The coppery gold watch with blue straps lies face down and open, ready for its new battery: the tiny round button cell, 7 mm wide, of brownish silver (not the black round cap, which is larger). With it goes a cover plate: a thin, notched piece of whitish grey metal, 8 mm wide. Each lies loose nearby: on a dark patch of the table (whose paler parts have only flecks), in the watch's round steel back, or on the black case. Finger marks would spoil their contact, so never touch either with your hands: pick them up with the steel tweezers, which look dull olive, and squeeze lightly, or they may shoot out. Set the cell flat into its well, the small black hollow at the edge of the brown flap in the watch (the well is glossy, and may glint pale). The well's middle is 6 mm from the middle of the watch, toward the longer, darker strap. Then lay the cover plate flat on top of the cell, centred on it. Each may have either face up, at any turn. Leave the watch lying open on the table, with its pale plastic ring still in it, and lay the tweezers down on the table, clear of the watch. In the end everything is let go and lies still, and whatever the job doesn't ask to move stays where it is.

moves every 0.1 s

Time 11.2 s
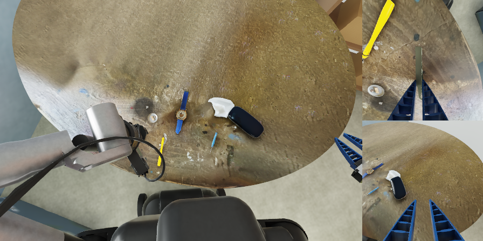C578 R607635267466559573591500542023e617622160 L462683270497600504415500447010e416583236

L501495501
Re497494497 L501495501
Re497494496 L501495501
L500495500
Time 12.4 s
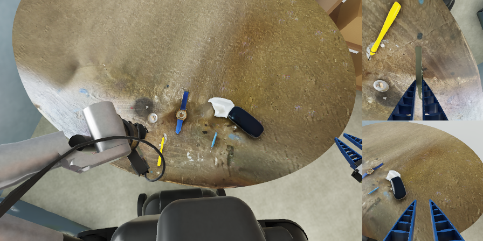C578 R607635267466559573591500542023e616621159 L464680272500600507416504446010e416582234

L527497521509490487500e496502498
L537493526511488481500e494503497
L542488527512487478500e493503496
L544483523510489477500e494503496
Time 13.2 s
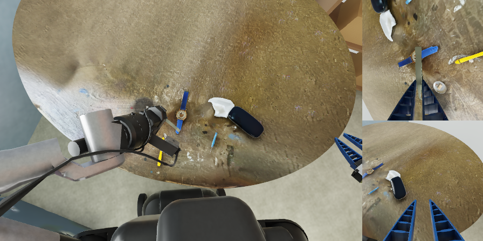C578 R607635268466559573591500542023e616621159 L491670287541585534448552433010e412583232

hold
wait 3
R499501500e500502500
R498502502501500502500e501504501
R495504505501500505500e503508504
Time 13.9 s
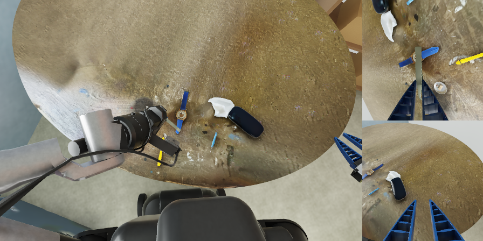C578 R607636268465558574591502542023e617622160 L491670287541584534448553433010e412583232

R493507508500499508500e505512507
R490508511500499510500e507515510
R487509514501499512500e508518511
R484510516501498513500e508521514
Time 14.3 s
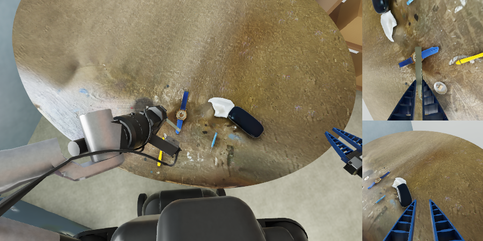C578 R603639273456551573589516543023e619628164 L491670287541584534448553433010e412583232

R480511518499497514500e509523518
R475511520499497515500e509524521
R470511522499496516500e508525523
R465511522498494517500e508525527
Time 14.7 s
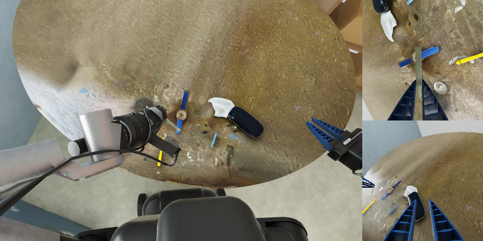C578 R592644281442541570581536546022e623637172 L491670287541584534448553433010e412583232

R461509522497493517500e508525530
R457508522496493516500e507524533
R452507522496491516500e506522536
R448506519495490515500e505519538
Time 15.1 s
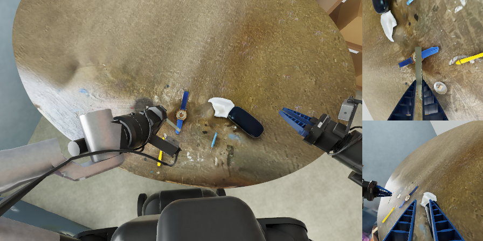C578 R574648289426530561565557550022e625647185 L491670287541584534448553433010e412583232

R446505517493490513500e503516540
R443503514493489511500e502513542
R441502510493488510500e500510543
R442503506492488508500e499507543
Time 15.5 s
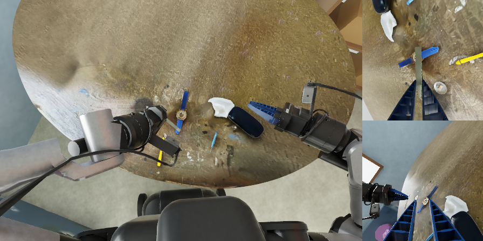C578 R551650294414523546547573550022e625652202 L491670287541584534448553433010e412583232

R443504503492488506500e497503542
R444504500492488504500e496500542
R447505497492489502500e495497540
R450506494492489500500e494494538
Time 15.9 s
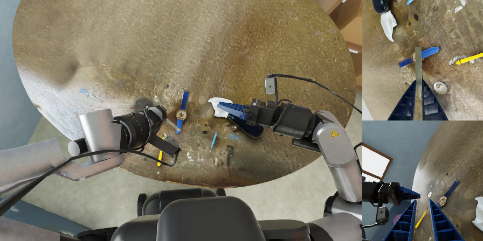C578 R529652293407523528534582546022e623652218 L491670287541584534448553433010e412583232

R455507492492490498500e494491536
R459508491493491497500e494489533
R464510490494492496500e493488529
R469512491494494495500e494488526
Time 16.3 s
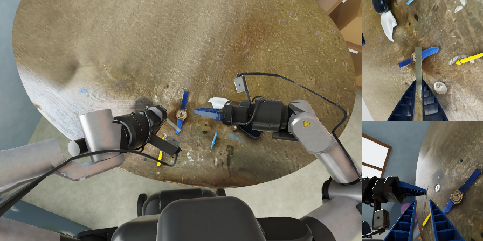C578 R513656289406529515533585541022e621648230 L491670287541584534448553433010e412583232

R474512491495495495500e494487523
R478512491496495495500e494486521
R482512493496496494500e494486519
R486511495496497494500e495487516
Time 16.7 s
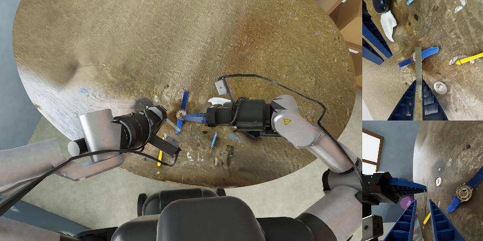C578 R505662286407537507537586536022e618643238 L491670287541584534448553433010e412583232

R490509495497498495500e496488513
R493509497498499496500e497490509
R494507497499499497500e497492508
R496505498499499497500e498493506
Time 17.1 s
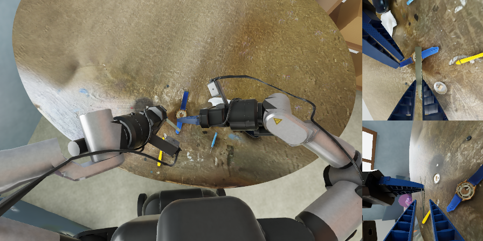C578 R502665285409541504540585534022e617639242 L491670287541584534448553433010e412583232

R498503499e499495504
Re500498501
hold
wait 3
R497502500
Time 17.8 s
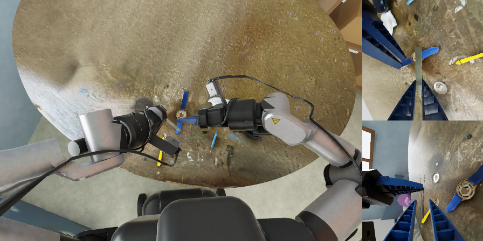C578 R501666285410543504541584534022e616638243 L491670287541584534448553433010e412583232

R493504500499500501500
R491504499
R492504500498500501500
R493502500
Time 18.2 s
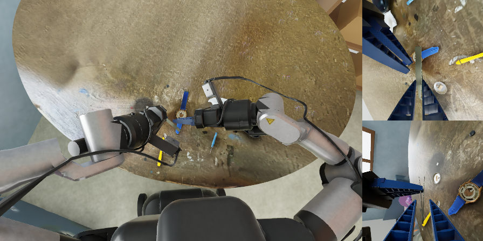C578 R499667284409542503540586532022e615640244 L491670287541584534448553433010e412583232

R494502500499500501500
R495502500
R495503500499500501500
R495502500
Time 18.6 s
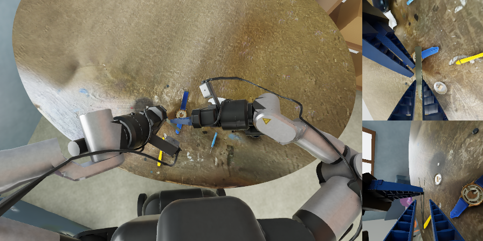C578 R496668284409541502539586531022e614642245 L491670287541584534448553433010e412583232

R496502500499500501500
R496501500
R496502499
R496502499499500501500
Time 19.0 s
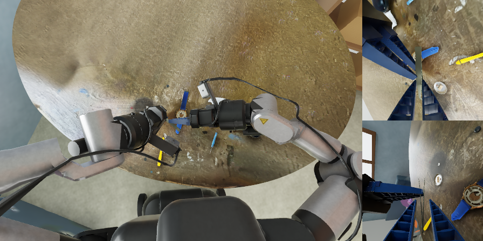C578 R495669284408540502539587530022e613643246 L491670287541584534448553433010e412583232

R496501499
R497501500
R497502500
R496501500499500501500
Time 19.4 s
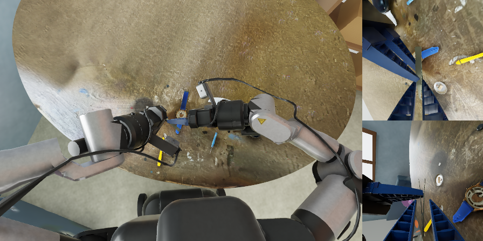C578 R494669284408540502538587530022e612643246 L491670287541584534448553433010e412583232

R496501500
R496502500
R496502500
R497501500
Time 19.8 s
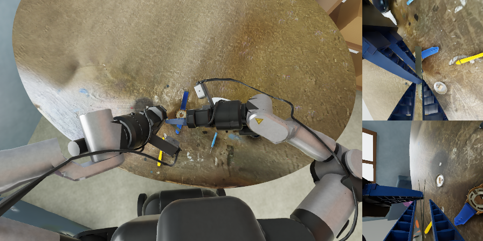C578 R492670284408539501538588529022e611644247 L491670287541584534448553433010e412583232

R499500500500499501484
R500500500500500501484
R500500500499500500493
hold
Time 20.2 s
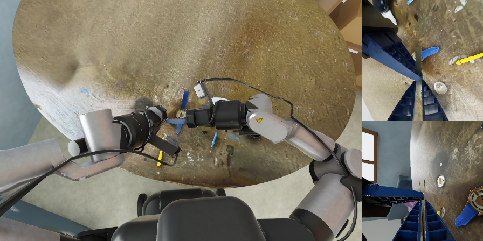C578 R492670284408538501537588529005e611645247 L491670287541584534448553433010e412583232

hold
hold
hold
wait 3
L500499500500500500517
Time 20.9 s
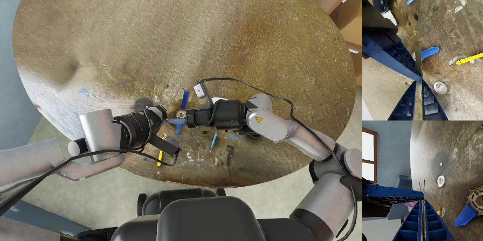C578 R492670284408538501537588529005e611645247 L491670287541584534448553433012e412583232

L500499499500500500517
L499498499500500499511
L499496499
L497493497
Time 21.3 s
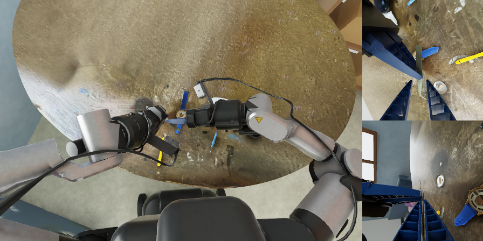C578 R492670284408539501537588529004e611645247 L490669287542584534448553433026e411584231

L496491496
L496489496
L496488496
L497492498
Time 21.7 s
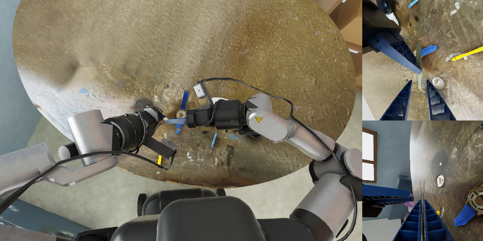C578 R492670284408539501537588529004e611645247 L489665285542584534448553433026e408584228

L500497499
hold
hold
L496497502500499500500e498500498
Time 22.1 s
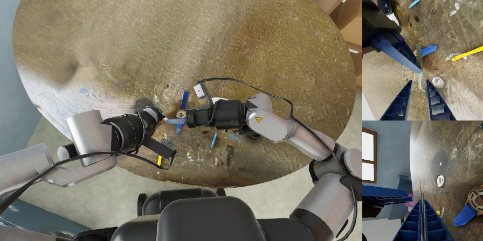C578 R492670284408539501537588529004e611645247 L489665285542584534449553433026e408584228

L485492506500495499500e490504490
L470486509500491497500e479510479
L457481509499488495500e471516469
L447480506498486493500e468521461
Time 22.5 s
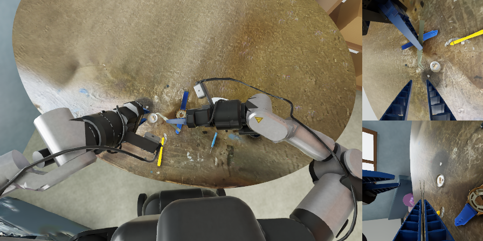C578 R492670284408538501537588529004e611645247 L474659288541583539460554426026e399589217

L443480500497485492500e469526455
L442483493497485491500e473529451
L446486488497487489500e479530450
L451490483497489489500e485530452
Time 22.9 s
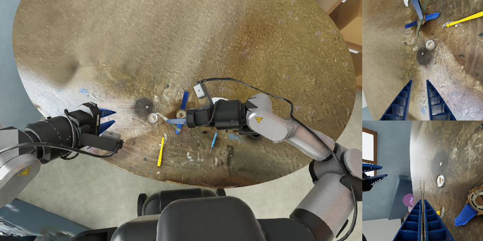C578 R492670284408538501537588529004e611645247 L451652284544579543483555418026e389600198

L461492482498490490500e490528459
L473493484499493492500e495522469
L485496490499497495500e498512482
L494499497e500504494
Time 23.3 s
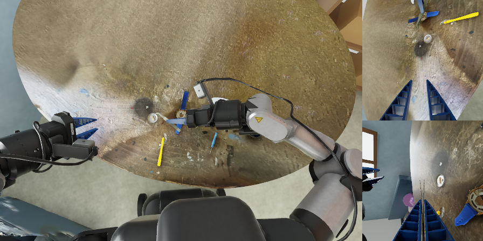C578 R492670284408538501537588529004e611645247 L442650279548575546494555416026e387608187

hold
hold
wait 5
R500501500e500500500
R499502501503498499500e498499503
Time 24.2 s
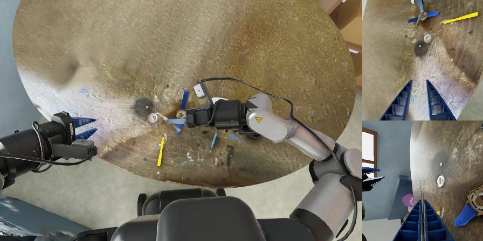C578 R492670285408539501537588530004e610645248 L441650279548575546495554416026e387608187

R498505501507495497500e496497506
R498507503510492496500e493496509
R498509504512490495500e491495512
R497510505514489494500e489493514
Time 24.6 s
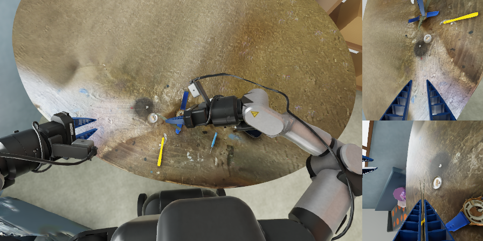C578 R491673285410544496537579549004e607643251 L441650279548575546495554416026e387608186

R497510506516487494500e487491515
R497510507518485494500e485489516
R498510507518483493500e484488517
R499509507519482493500e482486517
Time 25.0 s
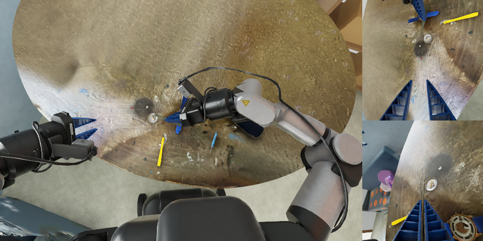C578 R490678288417554489528559576004e601639258 L441650279548575546495554416026e387608186

R499508509520481493500e482484516
R501508509519481493500e481483516
R502505509518481493500e482483514
R503504510518481493500e482482513
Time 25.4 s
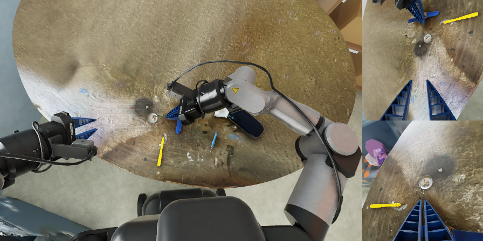C578 R491681291427566483506532595004e594632263 L441650279548575546495554416026e387608186

R503502510517481494500e482482511
R504500510515483495500e484483509
R505499510513485495500e485484508
R505499509511486495500e487486506
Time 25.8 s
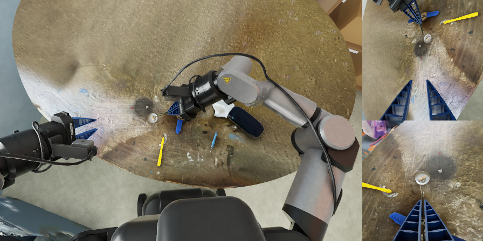C578 R493681295436574481483511598004e588626267 L441650279548575546495554416026e387608186

R504498507508489496500e489488505
R503498505506493498500e493491503
R502499504504496499500e496495501
R501500502e497498501
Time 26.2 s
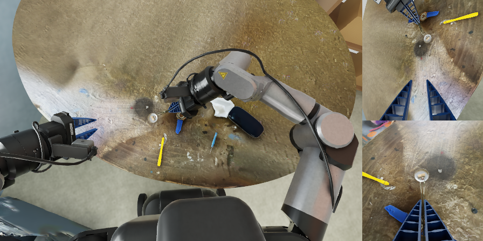C578 R494681296440577481474504596004e586623268 L441650279548575546495554416026e387608186

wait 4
R500501500
R499502500
R498503500
R497504500
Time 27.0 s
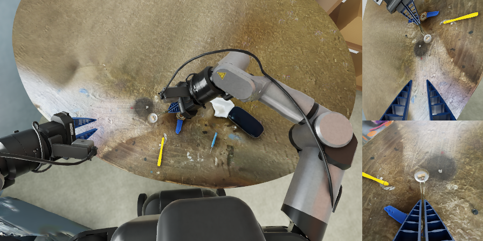C578 R493681296440578480473504596004e585623268 L441650279548575546495554416026e387608186

R497504500
R498504499
R499504499
R499505499
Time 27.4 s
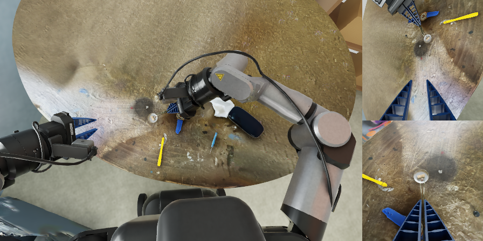C578 R492682296440578481474504596004e585623268 L441650279548575546495554416026e387608186

R499504499
R499503499
R499503500
R500503500
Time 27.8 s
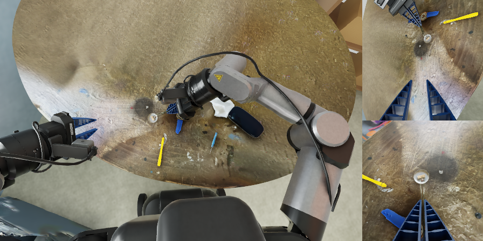C578 R492683296440578480474504596004e584624268 L441650279548575546495554416026e387608186

R500502500
hold
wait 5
R500500500500500500495
R501500500500500500495
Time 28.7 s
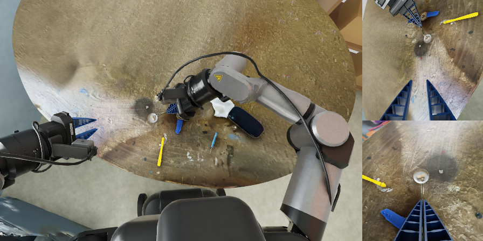C578 R492683296440578481474504596002e584624268 L441650279548575546495554416026e387608186

R500500500500500500504
hold
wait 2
R500497500
R500494500
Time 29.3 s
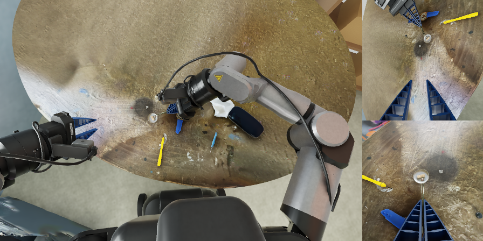C578 R492683296440578481474504596003e584624268 L441650279548575546495554416026e387608186

R500489500
R500485500
R499489500
R499495500
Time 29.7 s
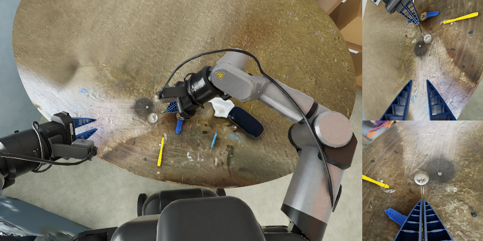C578 R492680296440578481474504596003e584622268 L441650279548575546495554416026e387608186

R500498500
hold
hold
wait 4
R504500501500502499500e503500499
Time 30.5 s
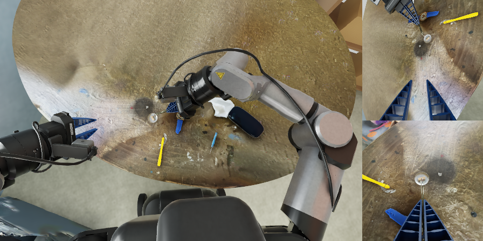C578 R492679296440578481474504596003e584622268 L441650279548575546495554416026e387608186

R514502503500507499500e516499494
R527504504500513499500e531498486
R538505503500519499500e543497478
R542504498500521500500e547496472
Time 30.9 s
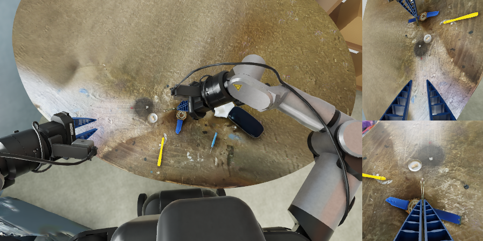C578 R503680298438578495497504600003e598620262 L441650279548575546495554416026e387608186

R541503492500519500500e545494468
R536503488499517500500e538492468
R527501487499513501500e529492472
R516501489500507501500e518495481
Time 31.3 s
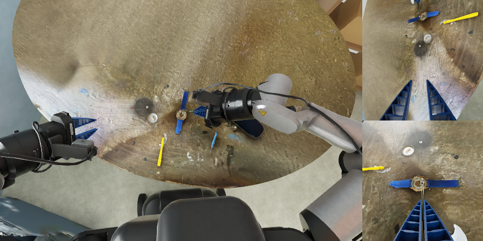C578 R516680294438578508519505598003e612618251 L441650279548575546495554416026e387608186

R506501494e507498492
R501502498
hold
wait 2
R500503500
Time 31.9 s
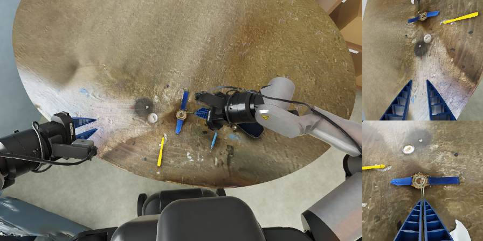C578 R517680294438578509520504598003e613617249 L441650279548575546495554416026e387608186

R500504500
R499505499
R499504500
R499504499
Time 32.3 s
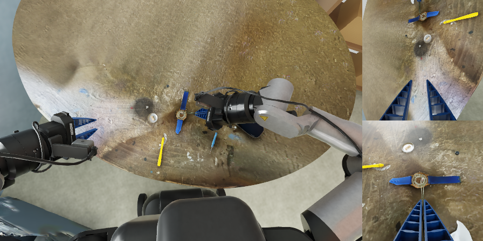C578 R517682294438578509520504598003e613618249 L441650279548575546495554416026e387608186

R499504500
R499503499
R499502500
R499502500
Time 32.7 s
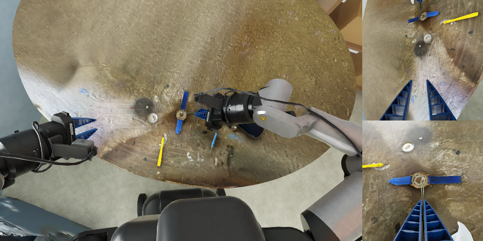C578 R517682293438578509520504598003e613618250 L441650279548575546495554416026e387608186

hold
hold
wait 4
R500500500500500500505
R500500500500500500505
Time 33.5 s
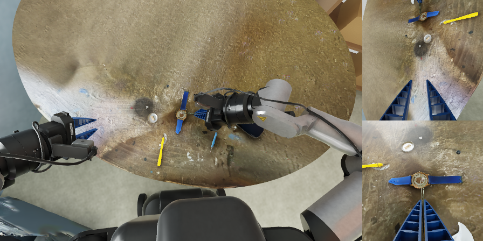C578 R517683293438578509520505598004e613618250 L441650279548575546495554416026e387608186

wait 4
R500499500
R500497500
R500495500
R500492500
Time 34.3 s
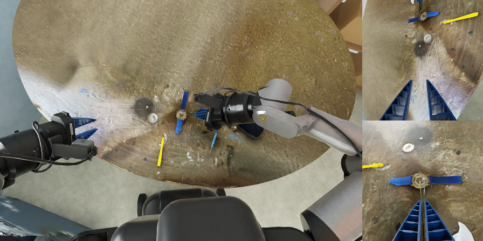C578 R517682293438578509520505598005e613618250 L441650279548575546495554416026e387608186

R500490501
R500489501
R500492501
R500496501
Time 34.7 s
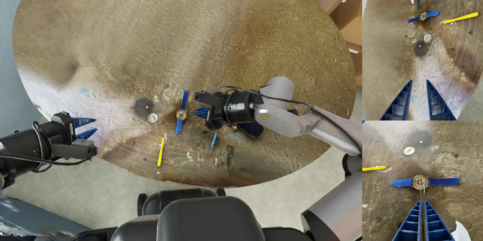C578 R517679293438578509520505598005e613617249 L441650279548575546495554416026e387608186

hold
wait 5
R498500502e498501502
R493500508500498500500e492503509
R485501514500495500500e483506518
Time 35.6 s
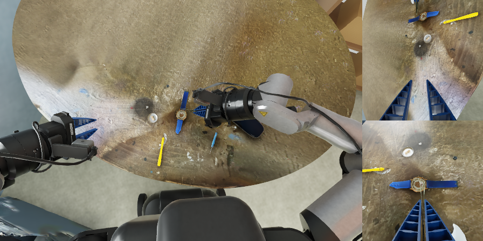C578 R515679296438578508518504598005e610618252 L441650279548575546495554416026e387608186

R478502518500492500500e475509524
R472503519500490499500e467510528
R466503518499489499500e460510529
R462503514499488500500e456509527
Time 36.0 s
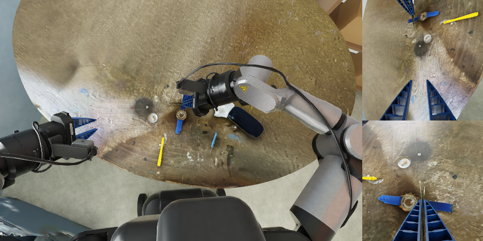C578 R503680303438578498503505600005e597621262 L441650279548575546495554416026e387608186

R462503510499488500500e456507523
R464503505498489500500e457505519
R467502501499490501500e461504514
R475502499499492500500e470503509
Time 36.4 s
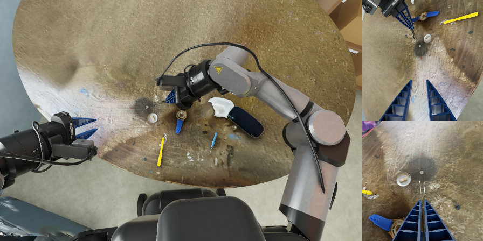C578 R489681305439578487487507599005e581624269 L441650279548575546495554416026e387608186

R485502499499495500500e481501505
R493501500e492500502
hold
hold
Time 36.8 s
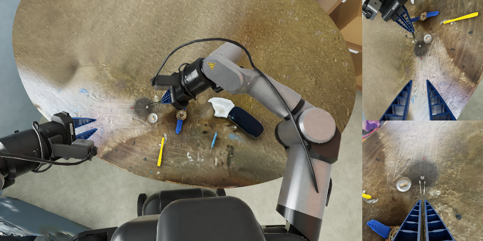C578 R487681305439578484484507598005e577624270 L441650279548575546495554416026e387608186

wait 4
R499501500
R498502500
R497503500
R497504500
R498504500
